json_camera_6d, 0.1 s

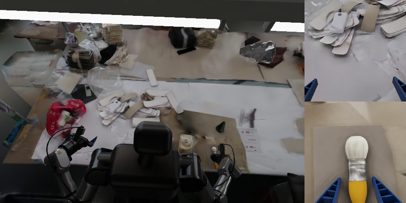R 505 432 1341, 2 4 100, 100 5 -2, 43. L -437 232 1170, 34 -30 89, 91 37 -22, 101. Camera 1362, 1 -56 -83
{"right": {"position": [0.505, 0.432, 1.341], "rotation": [0.053, -0.998, 0.041, 0.998, 0.052, -0.022], "gripper": 0.043}, "left": {"position": [-0.437, 0.232, 1.170], "rotation": [0.262, -0.883, -0.390, 0.905, 0.365, -0.218], "gripper": 0.101}}

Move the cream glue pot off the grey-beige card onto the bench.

{"right": {"position": [0.506, 0.430, 1.340], "rotation": [0.052, -0.998, 0.038, 0.998, 0.051, -0.022], "gripper": 0.044}, "left": {"position": [-0.437, 0.232, 1.170], "rotation": [0.262, -0.883, -0.390, 0.905, 0.365, -0.218], "gripper": 0.101}}
